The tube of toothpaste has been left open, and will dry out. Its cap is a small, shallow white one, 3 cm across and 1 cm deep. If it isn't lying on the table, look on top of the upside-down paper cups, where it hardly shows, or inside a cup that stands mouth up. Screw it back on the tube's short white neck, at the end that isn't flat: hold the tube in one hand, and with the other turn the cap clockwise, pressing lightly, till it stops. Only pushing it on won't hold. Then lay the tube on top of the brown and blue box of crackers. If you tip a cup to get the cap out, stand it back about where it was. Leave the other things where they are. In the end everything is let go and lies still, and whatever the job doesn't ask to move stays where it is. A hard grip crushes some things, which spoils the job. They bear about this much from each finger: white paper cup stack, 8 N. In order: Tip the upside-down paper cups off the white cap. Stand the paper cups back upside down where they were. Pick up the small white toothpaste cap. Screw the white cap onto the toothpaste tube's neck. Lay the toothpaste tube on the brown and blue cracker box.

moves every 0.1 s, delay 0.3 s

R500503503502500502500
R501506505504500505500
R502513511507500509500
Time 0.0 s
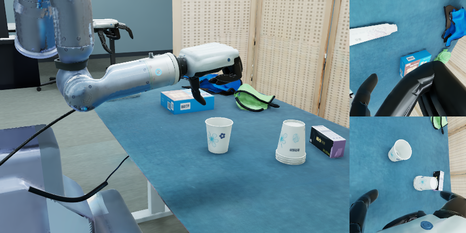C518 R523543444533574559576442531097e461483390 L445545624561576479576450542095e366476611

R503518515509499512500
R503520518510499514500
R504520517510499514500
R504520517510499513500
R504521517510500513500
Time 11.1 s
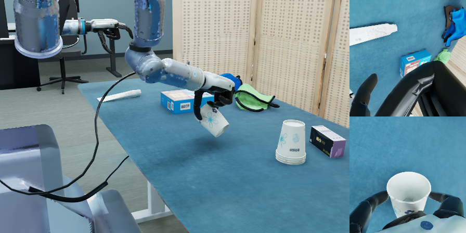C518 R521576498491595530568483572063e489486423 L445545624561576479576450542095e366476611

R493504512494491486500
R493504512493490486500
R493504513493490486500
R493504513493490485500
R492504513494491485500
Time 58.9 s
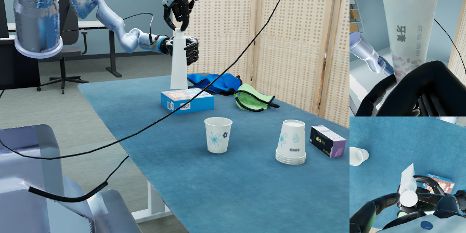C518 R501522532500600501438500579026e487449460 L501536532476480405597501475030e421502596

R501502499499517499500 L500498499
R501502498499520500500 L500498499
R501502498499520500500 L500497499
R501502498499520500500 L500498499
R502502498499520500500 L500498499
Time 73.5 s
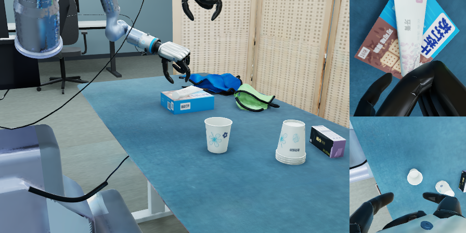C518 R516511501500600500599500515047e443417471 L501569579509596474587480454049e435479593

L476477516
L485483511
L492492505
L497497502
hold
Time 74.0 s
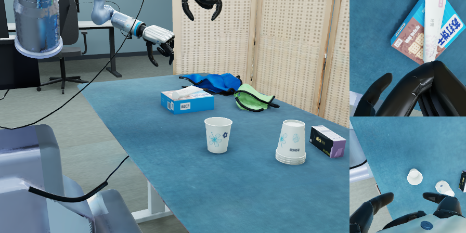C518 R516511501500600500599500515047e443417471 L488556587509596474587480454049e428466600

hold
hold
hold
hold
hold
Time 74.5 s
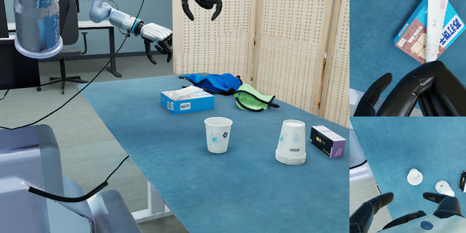C518 R516511501500600500599500515047e443417471 L486555588509596474587480454049e427465601

hold
hold
hold
hold
hold
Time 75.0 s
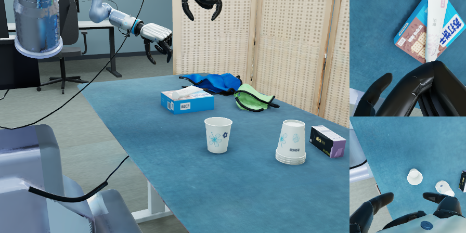C518 R516511501500600500599500515047e443417471 L486555588509596474587480454049e427465601

hold
hold
hold
hold
hold
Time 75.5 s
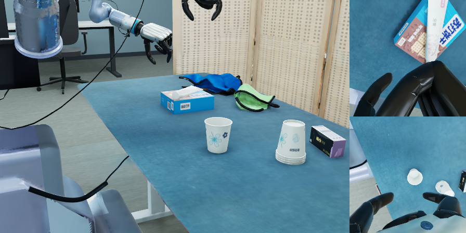C518 R516511501500600500599500515047e443417471 L486555588509596474587480454049e427465601

done
